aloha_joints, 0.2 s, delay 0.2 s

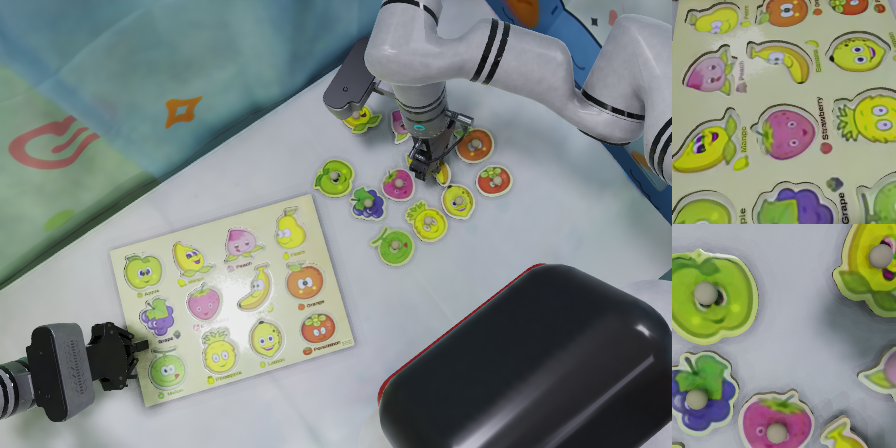R joints 46 107 -108 -67 -135 -108 192, 264 -210 29, -26 -11 -96, 39 -92 0, 11. L joints -36 -91 89 30 108 89 -42, 309 274 18, -10 -49 -87, -90 42 -13, 0. Camera 164 45 864, 14 -10 -99, -61 -80 0
[-0.628, -1.586, 1.546, 0.529, 1.887, 1.556, -0.737, 0.00, 0.802, 1.876, -1.884, -1.167, -2.361, -1.878, 3.345, 0.17]

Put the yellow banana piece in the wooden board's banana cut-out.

[-0.619, -1.586, 1.546, 0.551, 1.887, 1.558, -0.749, 0.00, 0.829, 1.967, -1.798, -1.363, -2.393, -1.982, 3.762, 0.00]
